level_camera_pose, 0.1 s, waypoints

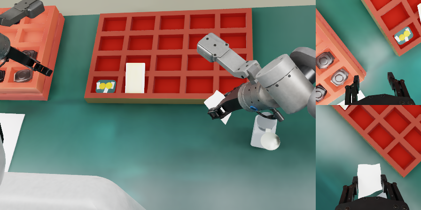R 22 736 344, -37 88 31, 73 6 69, 45. L -426 732 482, 15 97 21, 82 0 -57, 59. Camera 874, -15 89 43, 99 16 0
R505684336463588531573506569045 L393683371515597521582500443059

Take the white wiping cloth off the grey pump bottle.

R496692337457588523553504585038 L394683371515597521582500443060
